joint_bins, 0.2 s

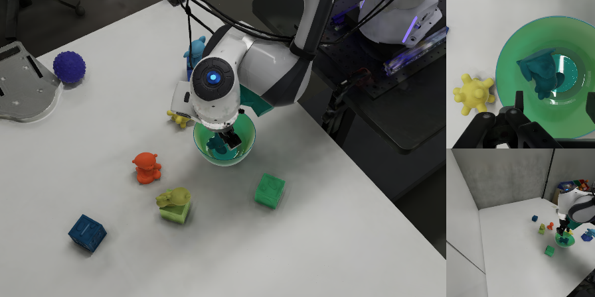R joints 5 35 -1 -118 -20 136 25, 518 -2 127, -22 -26 -94, 3 96 -27, 65. Camera 858 491 1042, -29 -42 -86, -82 58 0

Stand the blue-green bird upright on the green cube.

131 130 127 129 125 125 126 190
